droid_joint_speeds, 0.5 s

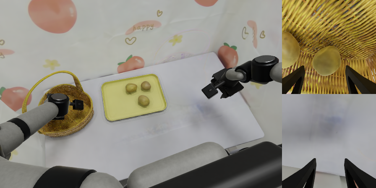R joints -97 88 -114 -113 -3 4 -53, 255 -349 158, 1 -1 -100, 98 17 1, 43. L joints -65 50 -91 -91 -19 39 -52, 445 337 63, 16 40 -90, -98 17 -10, 60. Camera 23 76 822, 44 -16 -88, -33 -94 0

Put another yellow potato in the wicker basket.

[0.00, 0.00, 0.00, 0.00, 0.00, 0.00, 0.00, 0.50, -0.10, 0.13, 0.09, -0.67, 0.37, 0.74, 0.26, 0.31]
